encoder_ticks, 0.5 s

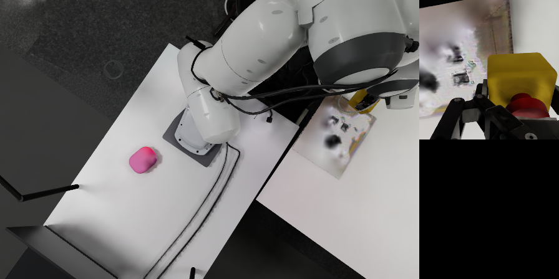R joints -38 24 -12 -128 -4 156 57, 446 359 66, 15 -3 -99, 20 98 0, 72. Camera 89 -130 954, -4 6 -100, 83 56 0
1618,2319,1915,596,1998,3818,2692,72

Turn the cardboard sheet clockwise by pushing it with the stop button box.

1653,2360,1939,636,1977,3834,2640,32
